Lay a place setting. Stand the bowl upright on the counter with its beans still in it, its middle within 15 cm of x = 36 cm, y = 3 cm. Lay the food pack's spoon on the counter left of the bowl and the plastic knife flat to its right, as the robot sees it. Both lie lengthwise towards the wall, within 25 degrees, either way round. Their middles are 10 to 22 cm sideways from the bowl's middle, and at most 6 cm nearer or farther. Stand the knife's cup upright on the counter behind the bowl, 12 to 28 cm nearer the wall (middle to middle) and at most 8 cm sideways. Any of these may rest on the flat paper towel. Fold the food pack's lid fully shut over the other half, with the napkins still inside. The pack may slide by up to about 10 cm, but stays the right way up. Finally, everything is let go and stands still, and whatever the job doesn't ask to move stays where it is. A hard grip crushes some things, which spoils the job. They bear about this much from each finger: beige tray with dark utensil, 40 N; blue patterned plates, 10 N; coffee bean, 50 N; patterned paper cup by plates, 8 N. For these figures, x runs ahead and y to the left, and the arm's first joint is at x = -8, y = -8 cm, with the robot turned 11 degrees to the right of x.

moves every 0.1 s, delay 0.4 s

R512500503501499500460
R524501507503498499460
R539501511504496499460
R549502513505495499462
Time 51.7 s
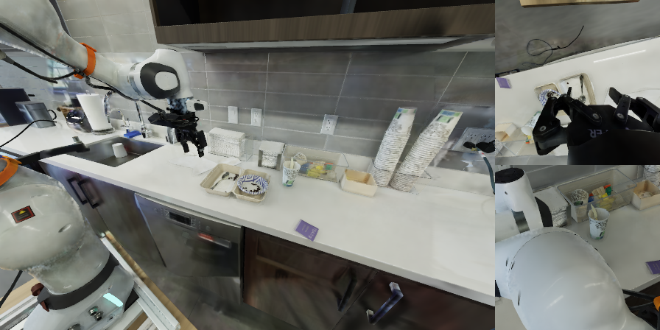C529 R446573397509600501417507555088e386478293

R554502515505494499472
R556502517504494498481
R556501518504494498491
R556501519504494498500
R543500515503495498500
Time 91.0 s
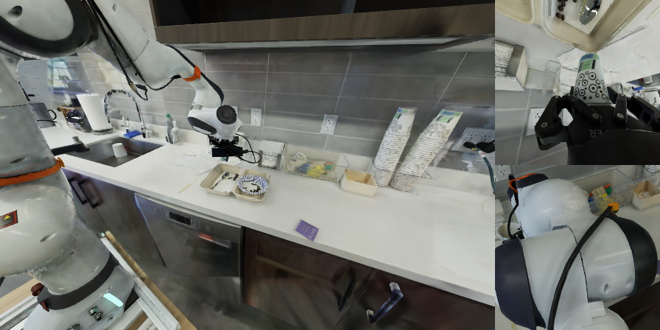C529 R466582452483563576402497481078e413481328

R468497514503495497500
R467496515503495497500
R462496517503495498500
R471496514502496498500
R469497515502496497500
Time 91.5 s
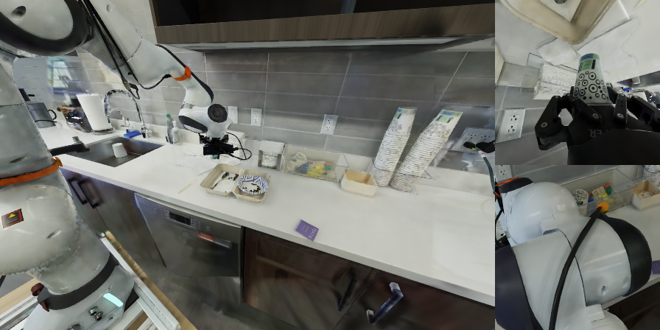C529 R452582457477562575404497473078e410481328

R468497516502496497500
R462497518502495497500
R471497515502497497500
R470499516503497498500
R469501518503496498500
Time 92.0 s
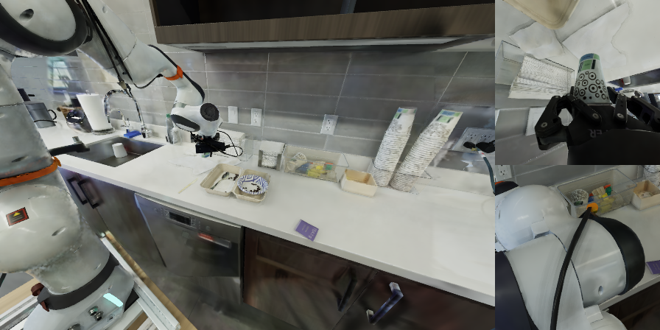C529 R439582461470562573407497465078e408480329

R465503519503495498500
R465514520503495498500
R467525521502496498500
R477527520502497498500
R487535519
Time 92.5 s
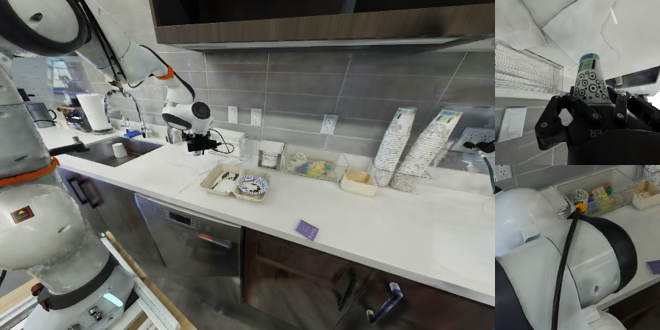C529 R424581464465562570410497457078e406481330

R495535519503500499500
R500532519503501499500
R503529518503501498500
R504525518503502498500
R504521517503502498500
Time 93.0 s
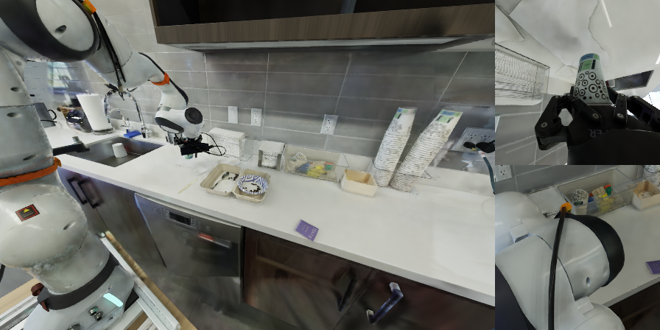C529 R412589466460562568413498451078e407482334

R504514517502502498500
R504512516502502498500
R504511516502502498500
R504511515502502498500
R503510515502502498500
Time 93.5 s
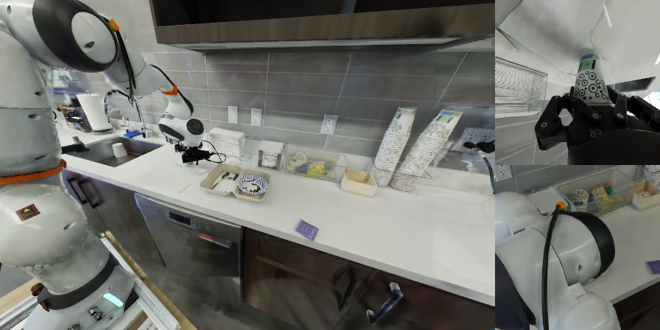C529 R412599466459561568413497450078e410485340

R504510514502502498500
R504511514502502498500
R505511513502503498500
R505509513502503498500
R504507513502502498500
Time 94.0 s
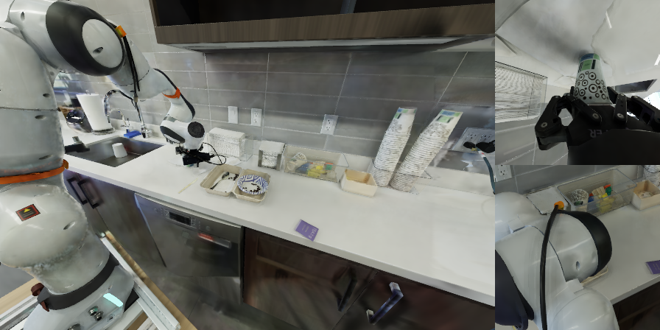C529 R412602467459561568413497450078e411486342

R504505514502502498500
R504504514502502498500
R504503514502502498500
R504503514502502498500
R503504512
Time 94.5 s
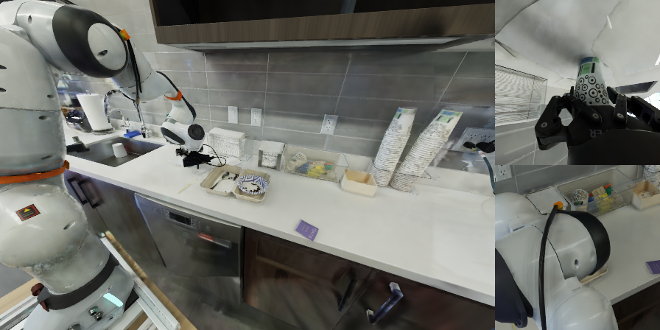C529 R412604466460561568413498450078e412487343

R502503508
R501502505
R501500502
hold
R501498498
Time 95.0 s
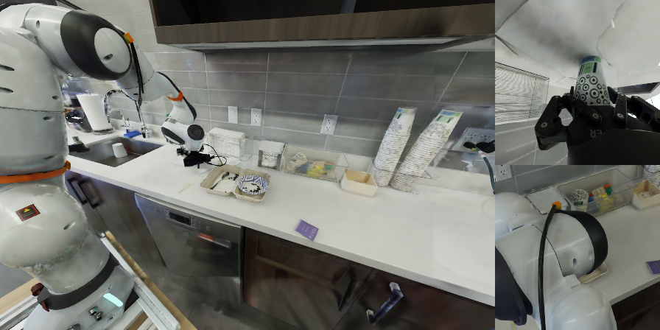C529 R412604469461561569413500451078e413488344

R500498498
R500498497
R500498497
R500498497
R500499497
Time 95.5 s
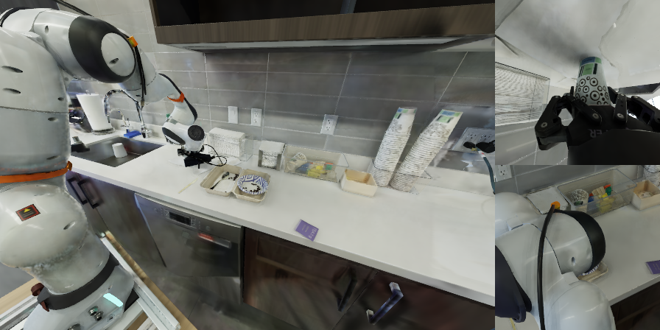C529 R413605471462561570412500452078e413489346

R500499497
R499499497
R499499497
R499499497
R499499497
R499498498
R499498498
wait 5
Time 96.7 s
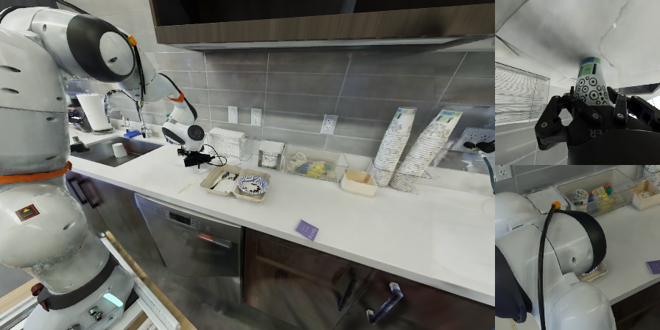C529 R413605470462561569412500452078e413488345

R500500501500500501510
R500500501500500501510
R500500501500500501507
hold
hold
hold
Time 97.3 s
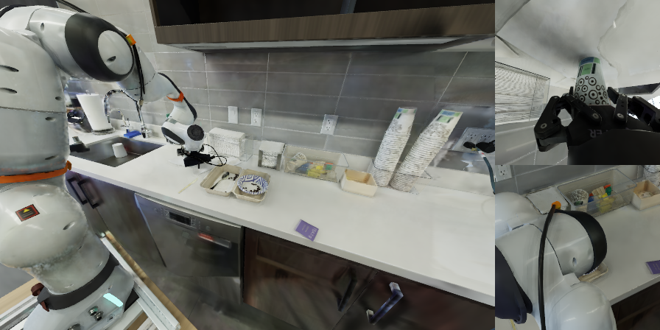C529 R413605470462561569412500452085e413488345

hold
hold
hold
hold
R503496495
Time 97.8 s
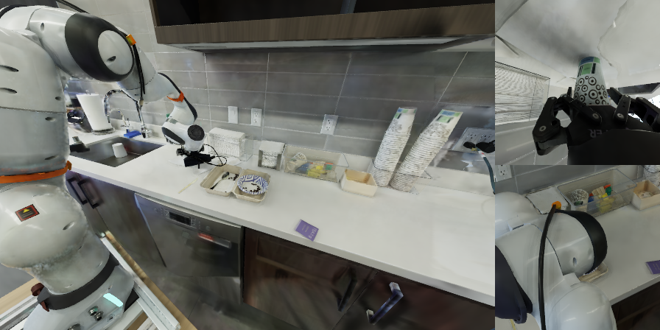C529 R413604470462561570412500452088e413488345

R507490488
R512481478
R516474469
R521470461498502499500
R524470456496505499500
R518476462496505499500
R520483464493510499500
R522490465491515500500
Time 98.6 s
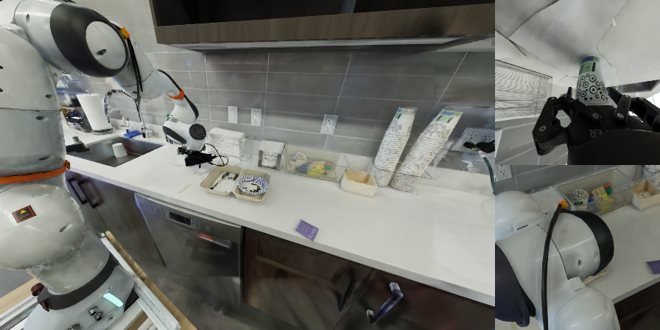C529 R416601466462560570412499453088e412486341

R529495465488520499500
R533496464487522499500
R534495464487523499500
R535493465487523499500
R535493466487524499500
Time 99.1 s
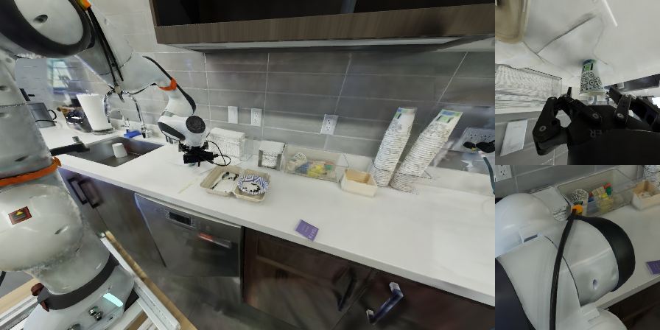C529 R425594455470564571407495465088e406481330

R536492466487524498500
R536492466488524498500
R536492466488524498500
R535492466488525499500
R535492467489525499500
